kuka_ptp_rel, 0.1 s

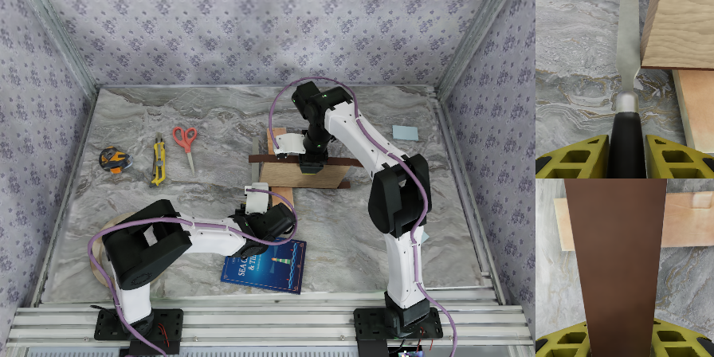R joints 25 122 112 -76 -7 -65, 377 -100 126, 0 13 -99, 100 3 0, 22. L joints -61 107 51 -3 -44 -46, 294 35 44, 78 4 -62, 2 -100 -5, 21. Camera -144 3 971, 49 0 -87, 0 -100 0

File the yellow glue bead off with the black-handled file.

R: GRIP(0.0)
L: PTP_REL {A1 -1.33, A2 -0.99, A3 -1.56, A4 -0.75, A5 -0.25, A6 -1.69}
L: GRIP(0.0)
